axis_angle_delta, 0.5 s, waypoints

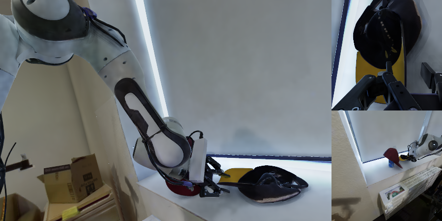R 587 -221 64, 60 -50 -62, -72 0 -69, 46. Camera 40 -469 362, 79 61 1, 59 -76 -26

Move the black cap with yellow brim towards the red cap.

position: -4.4 3.4 8.5; rotation: -0.80 -0.21 -0.57 0.8; gripper: 4.6
